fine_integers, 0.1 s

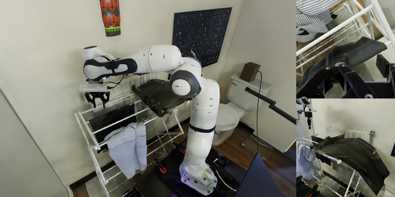R 542 243 367, -6 10 -99, 66 75 3, 47. Camera -177 556 964, 56 -57 -60, -71 -70 0
54200,24327,36671,-10738,-28517,-1040,4742

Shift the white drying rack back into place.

54811,28252,35675,-7414,-29963,-249,4800
